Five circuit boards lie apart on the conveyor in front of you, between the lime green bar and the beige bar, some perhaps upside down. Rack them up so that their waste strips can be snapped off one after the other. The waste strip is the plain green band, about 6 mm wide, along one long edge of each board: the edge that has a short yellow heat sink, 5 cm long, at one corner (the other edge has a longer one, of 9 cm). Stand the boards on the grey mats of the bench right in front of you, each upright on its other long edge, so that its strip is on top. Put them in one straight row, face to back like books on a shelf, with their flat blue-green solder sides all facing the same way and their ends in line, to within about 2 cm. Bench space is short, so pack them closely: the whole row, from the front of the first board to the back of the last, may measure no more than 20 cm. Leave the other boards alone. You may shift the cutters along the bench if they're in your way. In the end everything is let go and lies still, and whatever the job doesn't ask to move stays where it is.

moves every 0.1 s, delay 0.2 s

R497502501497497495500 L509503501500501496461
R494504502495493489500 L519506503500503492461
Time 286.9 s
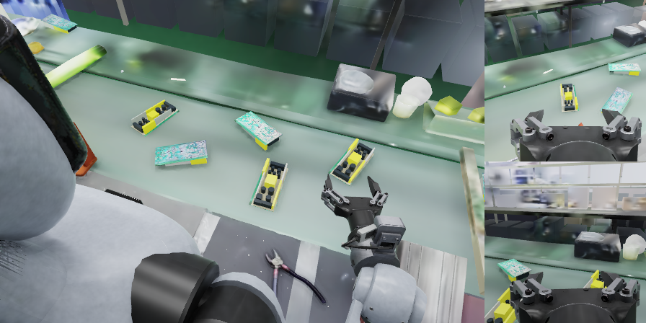C551 R560644359507524597600499493090e521657209 L370610394555558560574500433090e324579259

R489506504492488481500e543461485 L534511504500505486472
R487510504489485476500e554449486 L543513505500506482491e488527516
R484512504487483474500 L548516504498506481500e486527522
R484511505488482473500 L551515505496507482500
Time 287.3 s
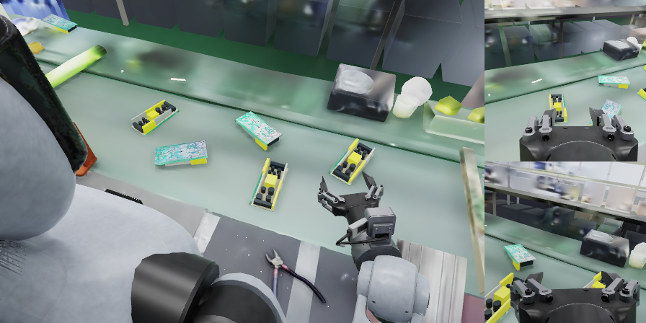C551 R557645360501532595597478507090e532647207 L379612396565548558570490429052e321582262

R484510506489481473500 L552516505495507484500
R483511506489480474500 L551516505494507485500
R483511506490480474500e543453521 L552515504492508487500
R485511506490480474500e540454526 L552515505491508489500e488513548
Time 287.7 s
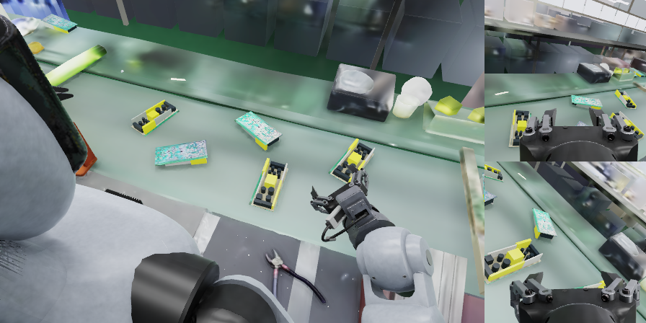C551 R550650362492549587576446537090e553629209 L400618398581532550558470425052e316590274

R483512506490479474500 L551514506491508491500e491513551
R484510507491478474500 L550514506491508492500
R483511507491477475500 L550514506491508494500
R484511508492477475500 L550515506490508496500
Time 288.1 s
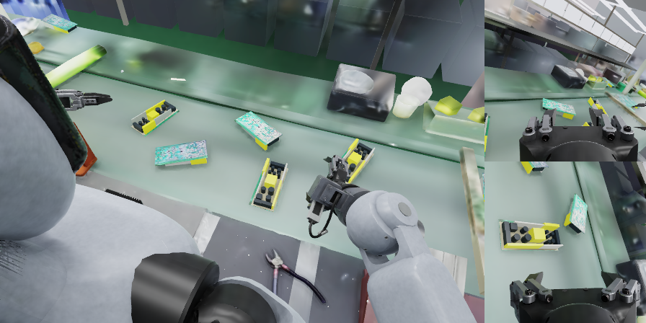C551 R543654365490564576535431563090e569610221 L421623401590524536544452424052e312594294

R485512508492477475500 L551515505490508498500
R484513507492477476500 L550516505490508499500
R483514507492477476500 L550516504490508501500
R483515507491477476500 L550518505491508502500
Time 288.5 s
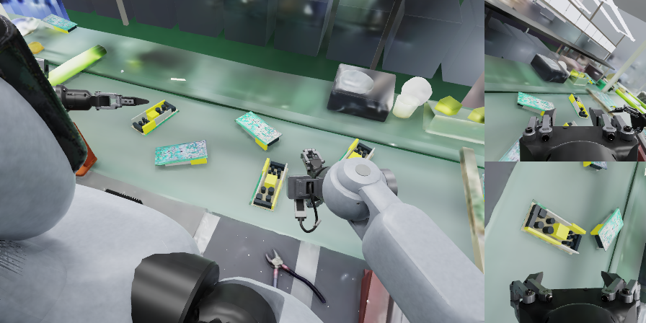C551 R536659368492576564485435575090e579594240 L443628403595523522532440427052e313594319

R483516508492476476500 L551518504491507502500
R483515509492476476500 L550520504490507503500
R482517509492476476500 L550521503489506502500
R482516511493475476500 L550523505488505501500
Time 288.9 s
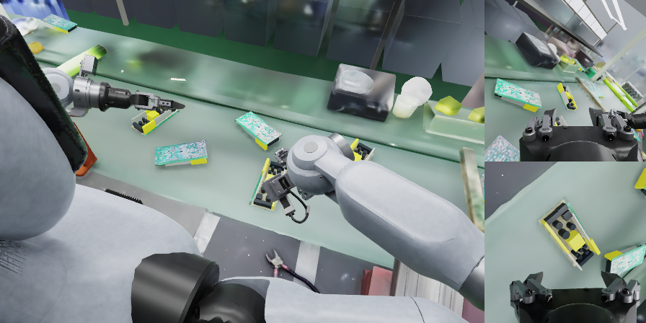C551 R529664372501584554440457567090e581577264 L464634404596527508525431432052e322595344

R483516509493477478500 L546526503487504500500e540498546
R484515509494479479500 L542526504487502499500e539498540
R489511506496486486500 L527519504492501500500
R494507503497492492500 L516512503495500500500
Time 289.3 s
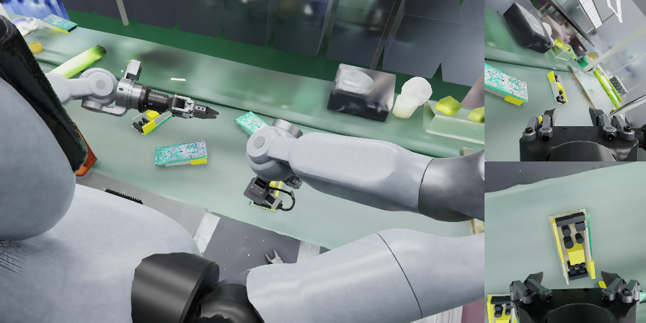C551 R522670377512587548410489543090e575564289 L485643405596527496520419445052e336596363

R499503501499497496500 L506507503
R500502500 L502504501
R501502499 L500502501
L500502501
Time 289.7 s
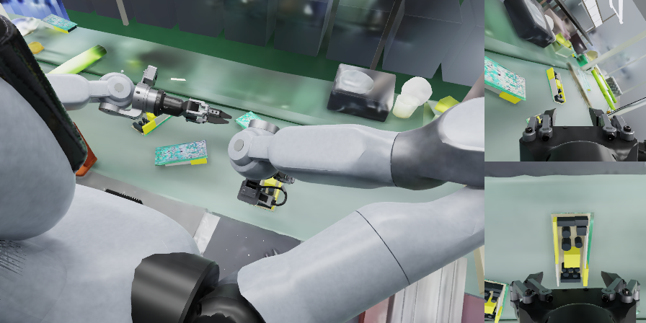C551 R519672378516586548406500533090e569560300 L491646405596526494519416450052e343597370

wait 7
R499511499
R498522498
R500532500
R503534506
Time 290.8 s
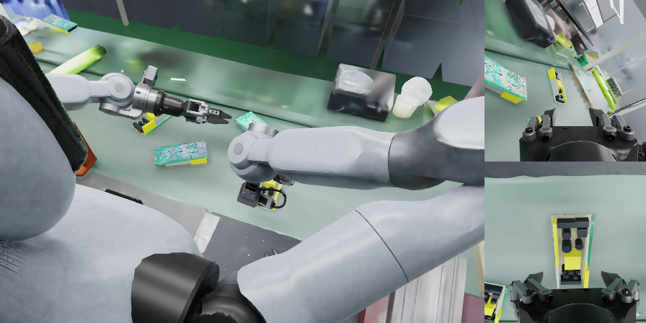C551 R519675378517586548406500533090e569562302 L491647406596526494520416450052e343597370

R504525506 Le502491502
R503513505 Le503490502
R502504504500500500460
R502501503500500500460
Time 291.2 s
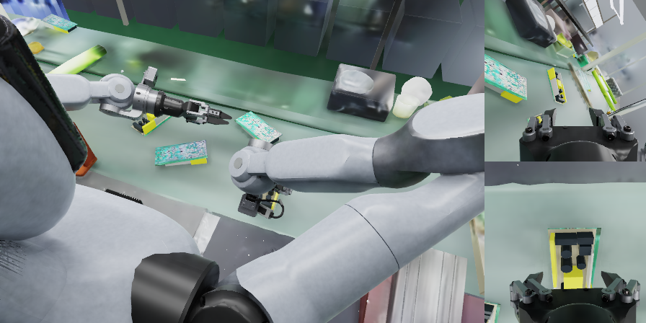C551 R519686379517587547406500533090e568567308 L491647406596526494520415451052e344596370

R501500502500500500460
R501500502500500500460
R501500502500500500460
R501500502500500500460
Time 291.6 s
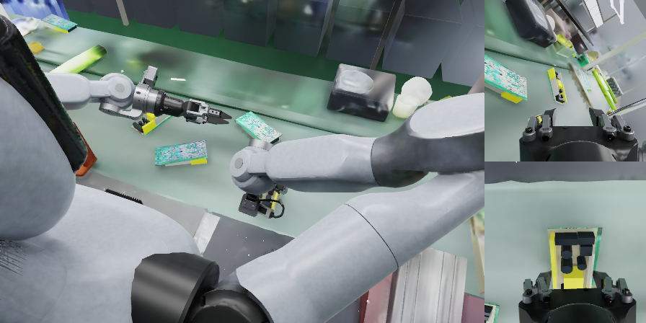C551 R519687379517587547406500533064e568567309 L491647406596526494520416450052e344595370

R501494501
R501488501
R500476504502500500490
R497467506503500501490 L501499499501501501500
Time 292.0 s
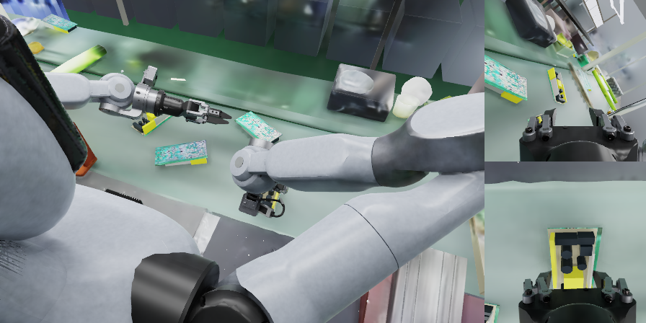C551 R520686379517587546406501533064e568566308 L491647406596526494520416450052e344594370

R493459514509500503490 L503498499502501502500
R489455522514499504490 L504497500503502503500
R483457529520499506490 L505497498
R480459535525499508490 L505497500
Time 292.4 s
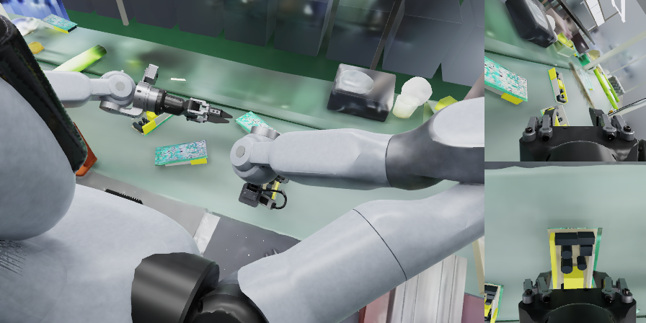C551 R519676381516585551406497534064e569563302 L492647406596527494521417449052e344594371

R480467531524499510490 L504500500499499499500
R482474528522499511490 L503501501498498498500
R488484518515500508490 L502503499e502499502
R493492509508500504490 L501502498499500498500e502498502
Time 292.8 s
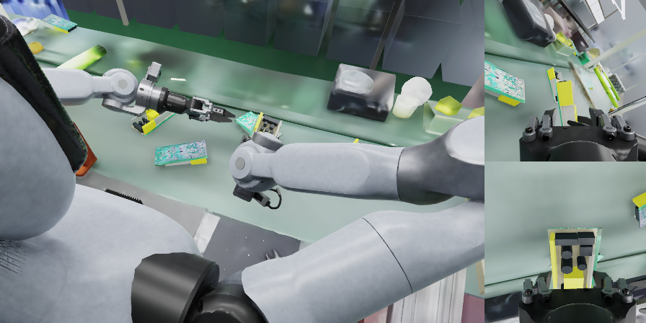C551 R511658397505562579407474527064e573565298 L494646406596528494521417448052e346593372

R496496504504500502490e505513499 L500501498
R498498502e505511498 L499502500
R499498501
R498496502
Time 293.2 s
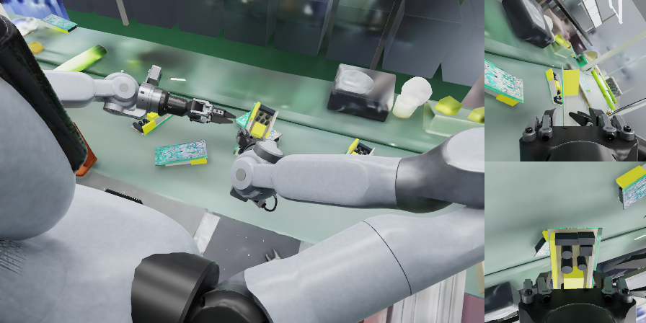C551 R509655400502553585409466524064e574570298 L494646406596526494519416449052e346593372

R499496501
R499496502
R500497501
R500498501
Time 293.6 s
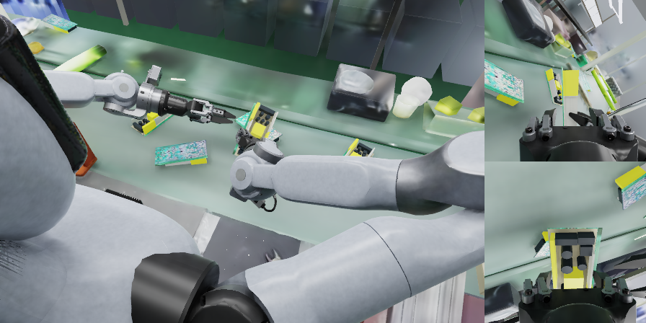C551 R509655400502553585409465524064e575571298 L494646406596526494519416449052e346593372

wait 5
L509503500
L517505500
L526506499
Re506513495 L529507500
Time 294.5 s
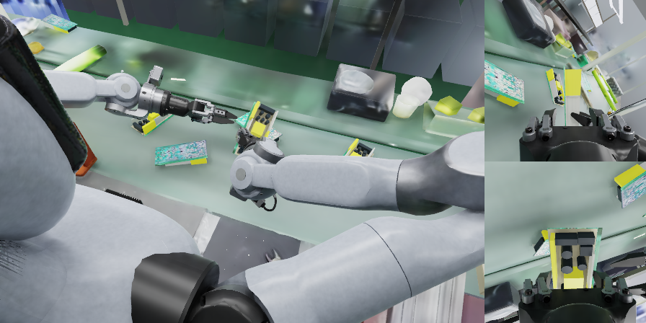C551 R509654400502552585409465524064e575571298 L496647406596526494519416449052e348593373

Re507516494 L522505500
R501502499 L513503501
L506500502500500500460
L502500500500500500460
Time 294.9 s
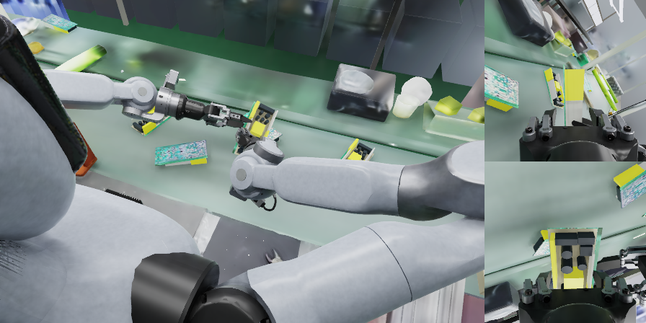C551 R508654400502552585409465523064e576574297 L505650405596526493519416449052e355595378

L501499500500500500461
L500500501500500500473
L500500501500500500473
L500500501500500500473
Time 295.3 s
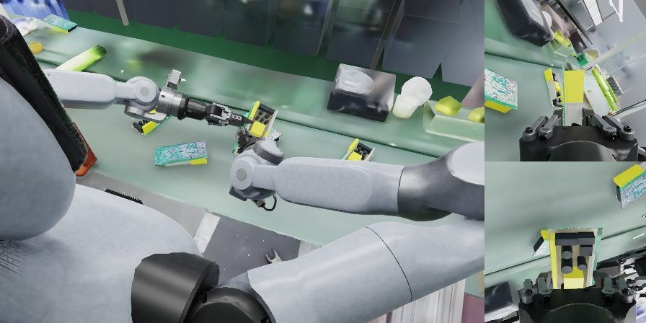C551 R508654400502552585409465523064e576574297 L506650405596526493519416449028e356595379

R500500499500500500526
R500500499500500500526
R500497494500500500523e505509491
R499494488500500500507e507510486
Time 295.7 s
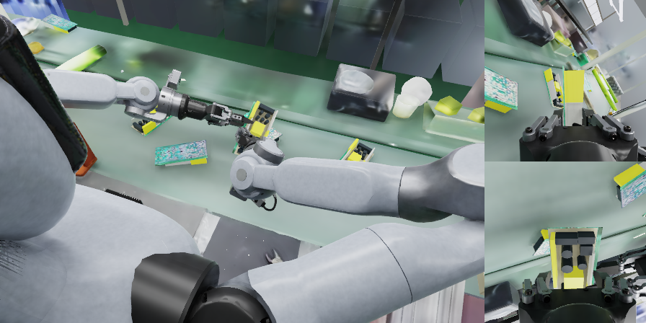C551 R509654401502552585409465523075e577575296 L506650406596526493519416449028e356595379

R503489481499501501500 L498501495501502500490
R507484478499502501500 L495502491503504501490
R523480487499506501500 L486506478509512503490
R536482495499509502500 L480506466515519504490
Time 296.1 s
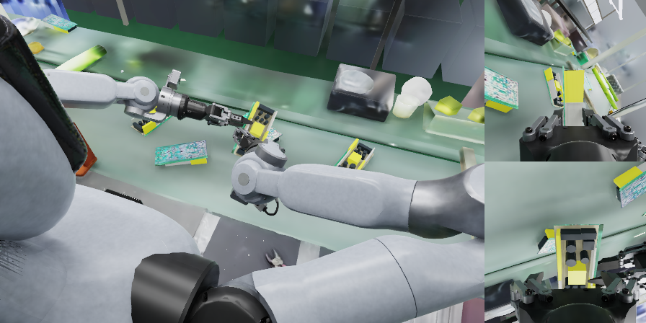C551 R510651395503553585410465525089e579577289 L505651405596527492519417448028e356594378

R545487503498510501500 L478502459518523504490
R547494507495510500500 L479497454519526504490
R545500510494509499500 L483492453520527503490
R543504510494507498500 L485490454520527501490
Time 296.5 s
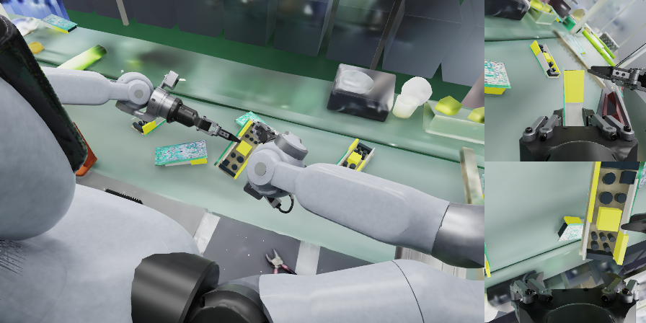C551 R523646393511555583414464535089e581577278 L498654393590535475508430429028e354592377

R540510508492506498500 L488490454520527501490
R538513507491505498500 L489492456520527501490
R535515506492504498500 L489494458521527500490
R534516505492504499500 L489498461521527500490
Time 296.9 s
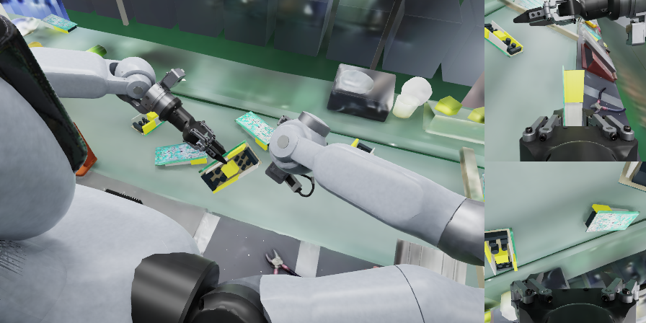C551 R539647396520563575417470547089e581576275 L491652374574550455479453414028e355584377

R532517504491504499500 L489501463520528500490
R531517504491504499500 L489504465520528500490
R530517503492503499500 L489507468519528500490
R530518502492503499500 L489508468519529501490
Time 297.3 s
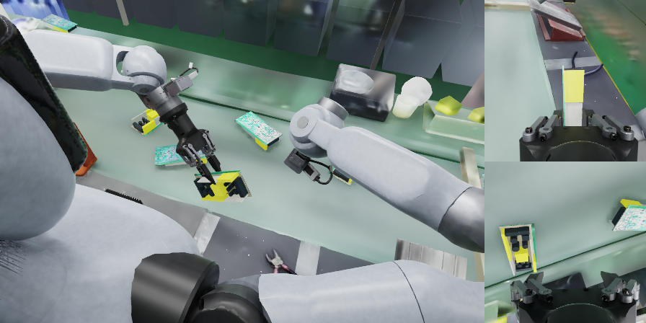C551 R552653398525571566419478555089e581575277 L486652358553566447445479419028e361575378

R529518501492503499500 L489509471519529501490
R528517502492502499500 L488509472518530500490
R527517501492502499500 L488511474517530500490
R527517501492503499500 L488512474517530500490
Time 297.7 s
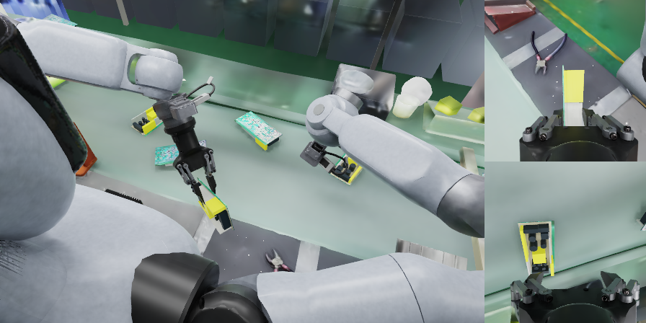C551 R565660399528579555421487560089e580575281 L480657346528583452413500450028e373565380

R527517500493503499500 L488512475516531500490e530487501
R528516500493503499500 L488512475515532500490e532489500
R525516499493502500500 L489513476513530500490
R524514500494502500500 L488513478511528500490
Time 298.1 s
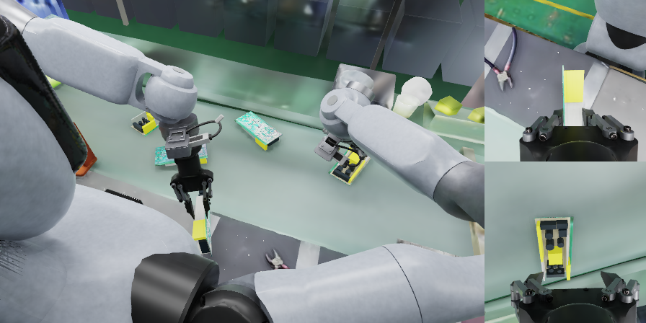C551 R574665400531583547422493563089e579575285 L475662338511593465401507487028e384559380

R518511499495502499500 L491508485507519500490
R511508499497501499500 L495504490504511500490
R504505499 L499501496502505500490
R502503499 L500500497
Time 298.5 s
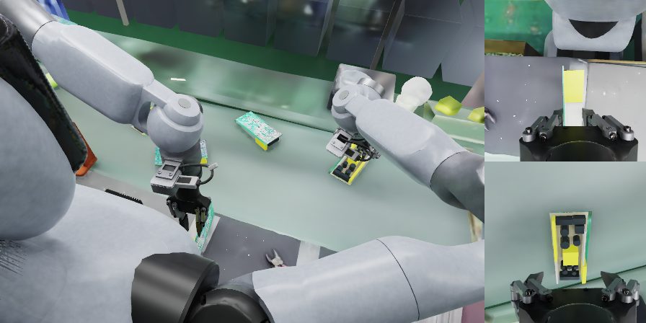C551 R583670400533586539424499565089e579575289 L471668330500598478404506526028e396555380

R501502499
R500502499
R500502499
R500502499
R500502499
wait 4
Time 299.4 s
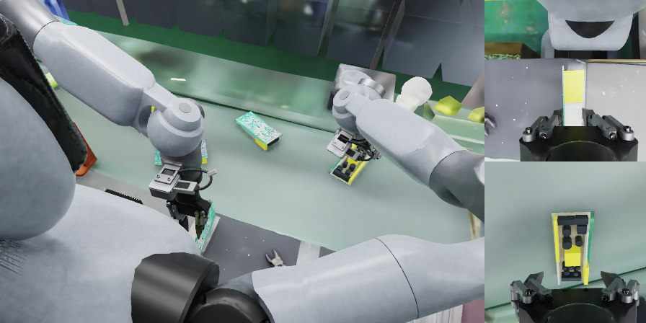C551 R584671400533586538424500565089e578575290 L471668329499598479404505529028e397555379

R500509499 L498508496501501500490
R499517499 L497517492502500499490
R499525498 L495518493
R500528500500499500500 L495513496
R503527503 L498507500
R507524505 L498503500e499510505
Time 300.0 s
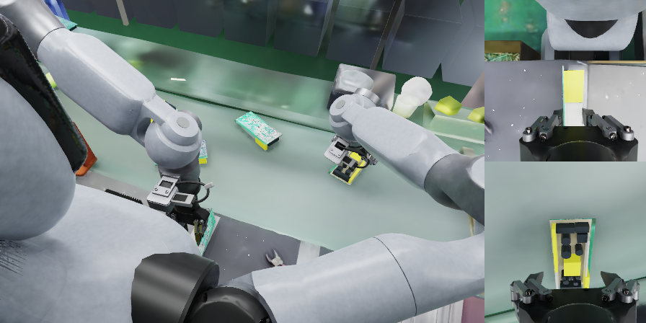C551 R583679400532586538424500565089e578577292 L471673327500598481405506530028e400556380

R506514505 L499502500e499511505
R505508502 L499502500
R502502503500500500460 L499502500500500501514
R501500501500500500460 L499502500500500501505
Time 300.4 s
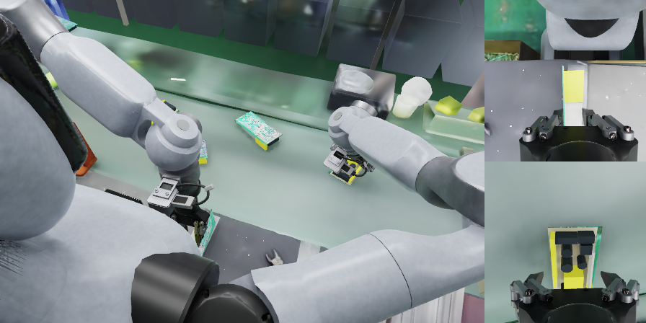C551 R585687401532587538424500564089e578580295 L471673327500598481405506530028e400558381

R500499501500500500460
R500499500500500500460
R500499500500500500460
R500499500500500500460
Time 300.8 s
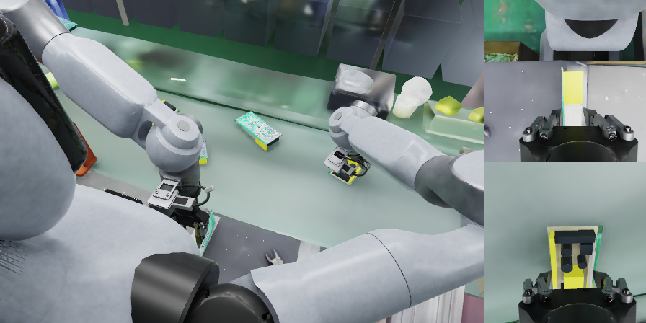C551 R585687402532587538423500564064e578580296 L470674327499598481405505530033e400559381

hold
R500492500 L500493501
R500485500 L499486501
R498475503 L502476502499498499500
R494468504502499500490 L502471503498495499500
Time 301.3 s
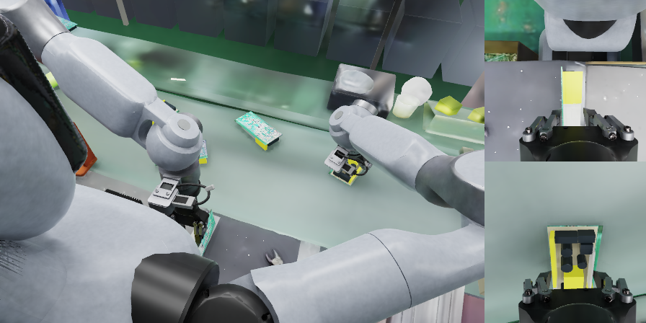C551 R585687401532587537424500564064e578580295 L470673327499598481405504529033e400559381

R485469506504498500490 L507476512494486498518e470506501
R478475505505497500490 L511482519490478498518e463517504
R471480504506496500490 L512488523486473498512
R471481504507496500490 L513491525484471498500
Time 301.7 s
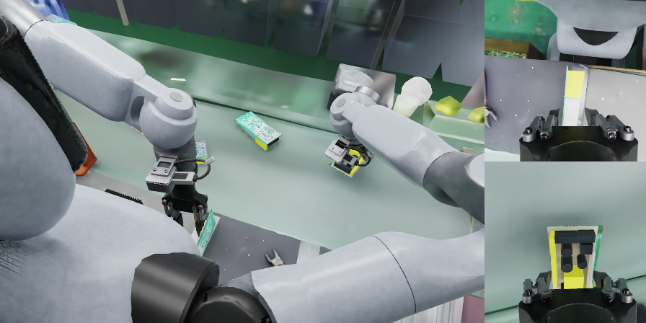C551 R582676402532586540423499563064e578576292 L471663330503597474401507515043e390558380

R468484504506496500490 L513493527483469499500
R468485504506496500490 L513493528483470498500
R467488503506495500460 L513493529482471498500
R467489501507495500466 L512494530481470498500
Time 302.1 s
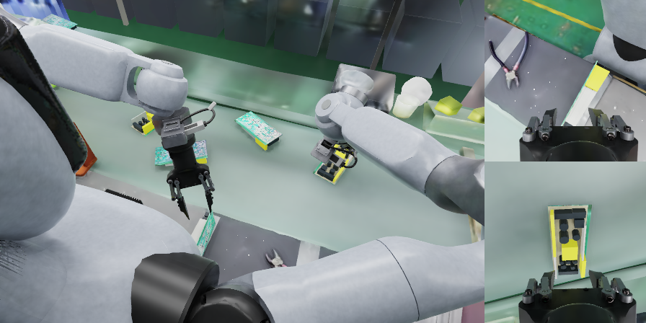C551 R572670403530583547420495560054e579575289 L475659338517589459403507476050e376566381

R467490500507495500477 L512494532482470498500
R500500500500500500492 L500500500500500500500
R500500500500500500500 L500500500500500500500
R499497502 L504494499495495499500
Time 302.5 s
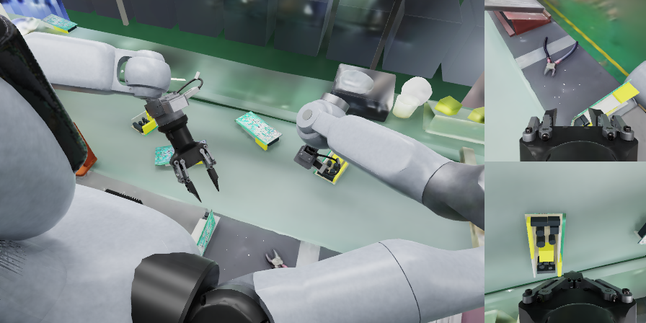C551 R560666403527578556417490554000e579575288 L480656350540576448423498437050e363576379

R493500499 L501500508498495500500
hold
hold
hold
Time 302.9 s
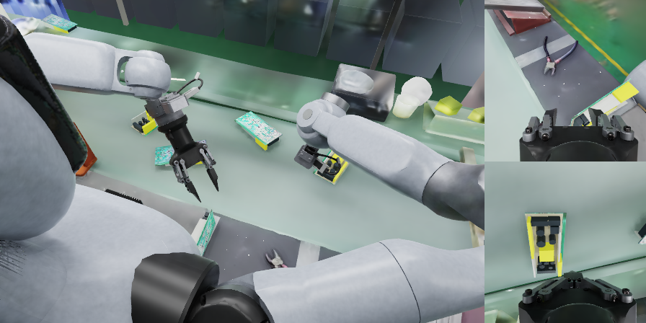C551 R560666403527578556417490554000e579575288 L480656350540576448423497437050e362577379

hold
R501501499499500500540 L502497505496495499500
R502501499499501500540 L503495511492489498500
R506502499498501500540 L505495525486480498500
R508503500497501500540 L506493531482474498500
R509503500496502500540 L506493537480472499500
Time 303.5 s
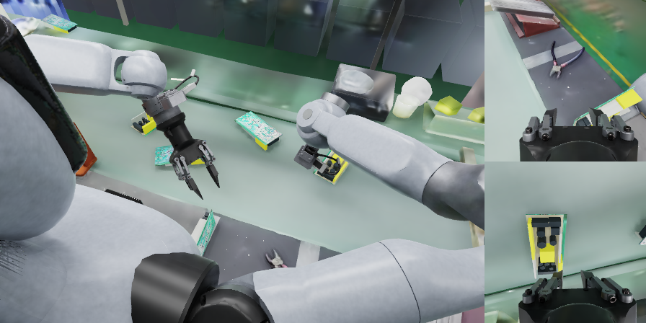C551 R560666403527579556417490555028e579575288 L481655351545572447428495431050e360578379

R509504499496502500536 L506492537479472498500
R510503499497502500520 L507493541479472498500
R511504498496502500508 L506494542478472498500
R510505498496502500500 L507494544478472498500
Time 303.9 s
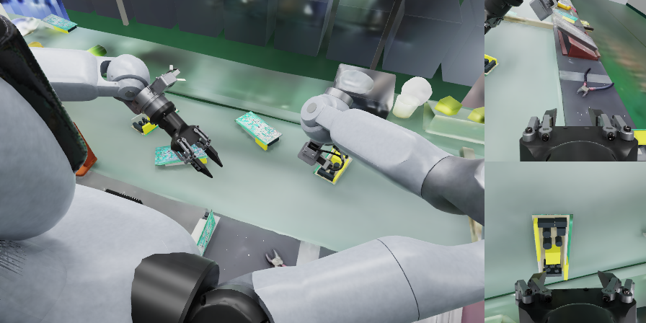C551 R563668403528582551418493557084e578574289 L485650366570553452463469413050e350586374

R511505499496502500500 L506495545477473498500
R511506498495502500500 L506495546477474498500
R512505498495502499500 L506497549477474498500
R511505497496502500500 L506497547478476498500
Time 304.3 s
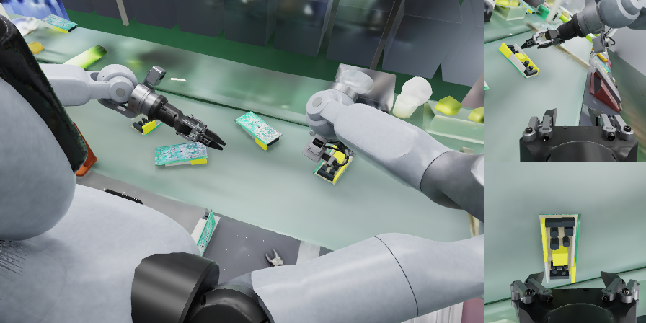C551 R566669402528584545419495559088e578574291 L488647384588536469496440420050e344592370

R510505497496502500500 L505498544480478498500
R508504498497501500500 L503498531487485498500
R505502499 L501499519493491499500
R503502499 L500499510497496500500
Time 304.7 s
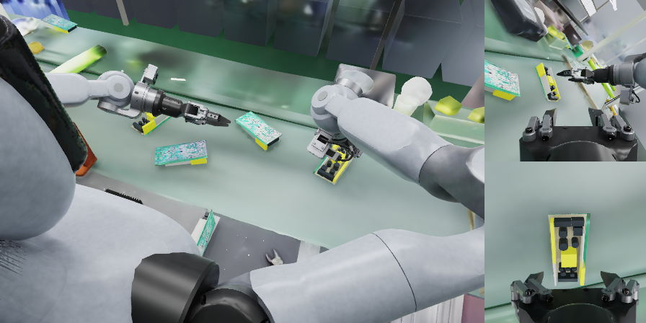C551 R570671401529587540421499561088e577574292 L491645402596527490517418445050e343595370

R503502499 L500499504e501496501
R502501499 L500500502
R502501499 L500500502
R502501499 L499499502
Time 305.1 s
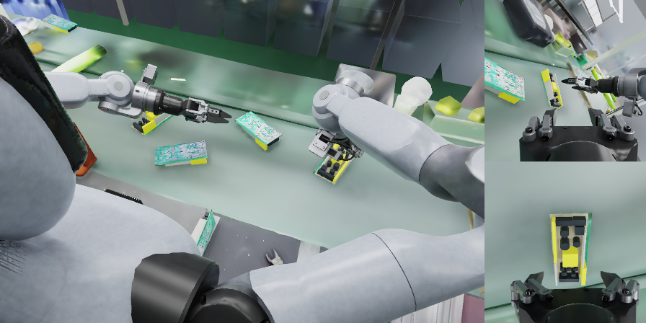C551 R571671401529587540421499561088e577574293 L491645405596526494519416449050e343595370

R502501499 L500499502
L500499502
hold
hold
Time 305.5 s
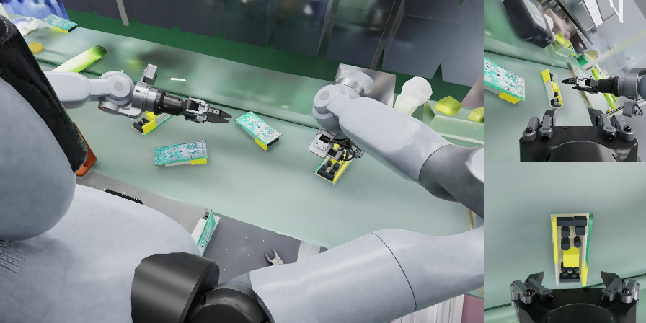C551 R571671401529587540421499561088e577574293 L491645405596526494519416449050e343595370

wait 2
R499509500
R499517499
R499525499500501499500
R500528500
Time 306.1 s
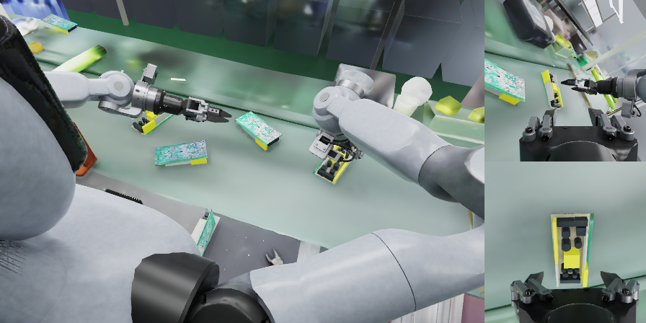C551 R571673401530587540421499561088e577575293 L491645406596526494519416449050e343595370

R501528503
R505524506
R505514506
R503507503
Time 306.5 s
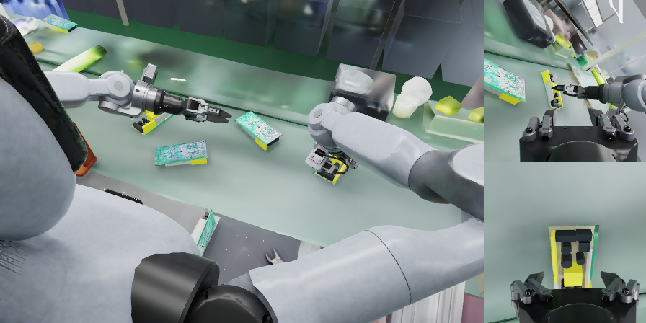C551 R572684401530587539421500561088e577578297 L491645406596526494519416449050e343595370

R501502503500500500460 Le501495501
R500500502500500500460 Le501495501
R499499501500500500460
R499500500500500500460
